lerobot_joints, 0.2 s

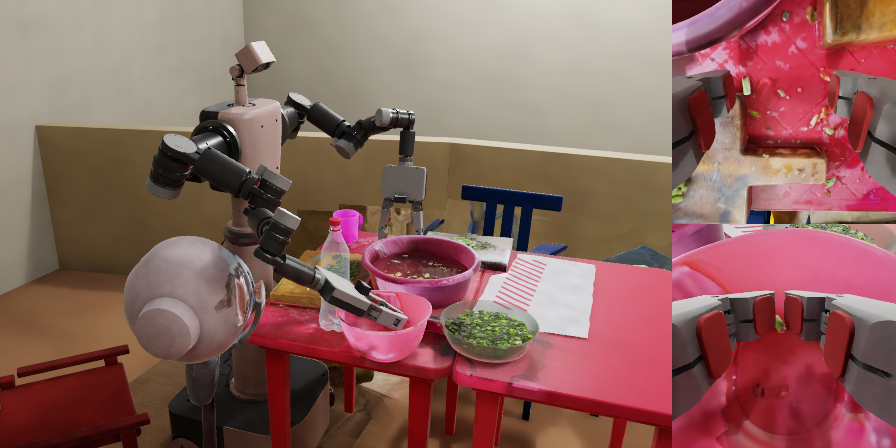R joints -27 97 -26 66 1 -95 94, 630 -361 69, 64 54 -55, 65 -76 -1, 13. L joints -154 -100 136 -56 -47 98 42, 486 172 61, 2 -23 -97, -100 2 -3, 106. Camera 957 -1736 844, -32 88 -34, 94 35 0
{"right_j1.pos": -27.4, "right_j2.pos": 96.8, "right_j3.pos": -25.8, "right_j4.pos": 66.1, "right_j5.pos": 0.9, "right_j6.pos": -95.0, "right_j7.pos": 94.1, "right_grip.pos": 12, "left_j1.pos": -153.6, "left_j2.pos": -99.9, "left_j3.pos": 135.6, "left_j4.pos": -55.9, "left_j5.pos": -46.8, "left_j6.pos": 97.8, "left_j7.pos": 42.1, "left_grip.pos": 100}

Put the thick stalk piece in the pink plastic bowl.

{"right_j1.pos": -27.0, "right_j2.pos": 97.5, "right_j3.pos": -26.6, "right_j4.pos": 66.1, "right_j5.pos": -0.5, "right_j6.pos": -94.6, "right_j7.pos": 94.9, "right_grip.pos": 12, "left_j1.pos": -153.4, "left_j2.pos": -99.8, "left_j3.pos": 135.4, "left_j4.pos": -56.1, "left_j5.pos": -47.1, "left_j6.pos": 98.2, "left_j7.pos": 42.1, "left_grip.pos": 100}
